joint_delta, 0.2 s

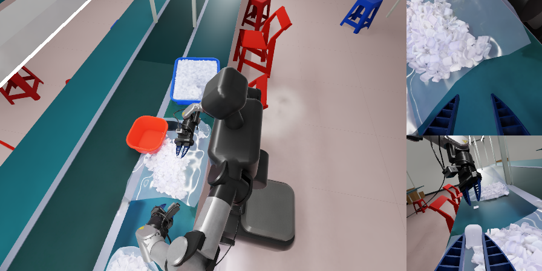R joints -28 -50 58 -82 17 -57 -26, 275 -4 141, 0 100 0, 97 0 -26, 21. L joints -44 96 -77 -98 -32 -47 60, 266 286 97, 0 -65 -76, -83 42 -36, 42. Camera 31 498 1203, 11 -53 -84, -98 -20 0

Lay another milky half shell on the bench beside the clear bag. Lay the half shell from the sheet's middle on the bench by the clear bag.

R500500500500500500500496 L620432629537572449657501
